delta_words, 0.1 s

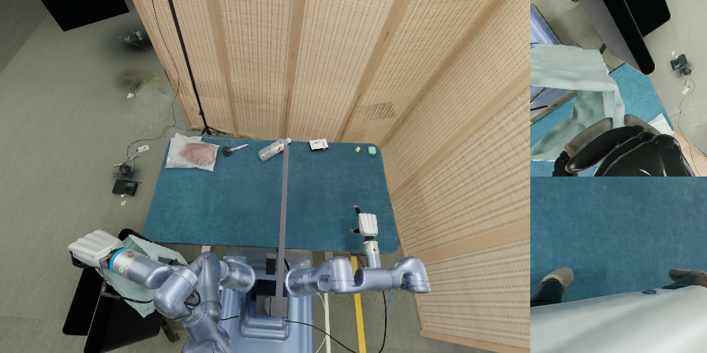R 449 1158 359, -35 82 46, 9 -45 89, 100, tips -5 72 141, -10 160 142, -27 84 109, -35 83 78, -49 87 64. L -427 695 106, -22 97 14, -81 -26 53, 8, tips 18 92 110, 45 108 138, 49 71 98, 49 79 70, 60 81 55. Camera 1343, 1 89 45, 100 -1 0

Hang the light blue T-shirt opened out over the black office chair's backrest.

L left 35 down 5 near 4 ccw 1 close 8t500500501i500500500
